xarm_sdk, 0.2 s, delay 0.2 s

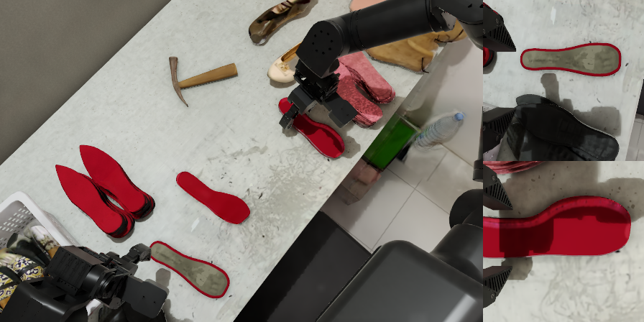R 381 -339 19, 2 -1 -100, 9 100 -1, 74. L 369 243 163, 0 0 -100, -29 96 0, 74. Camera 235 46 958, 18 -18 -97, -72 -69 0
right.set_servo_cartesian([381.2, -339.1, 19.3, -179.7, 1.0, 174.8])
right.set_gripper_position(584)
left.set_servo_cartesian([369.2, 242.7, 163.0, -180.0, 0.1, -163.3])
left.set_gripper_position(585)

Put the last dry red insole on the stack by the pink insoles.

right.set_servo_cartesian([382.2, -332.5, 60.9, -179.7, 1.0, 174.9])
right.set_gripper_position(585)
left.set_servo_cartesian([369.1, 242.8, 163.1, -179.9, 0.1, -163.3])
left.set_gripper_position(584)
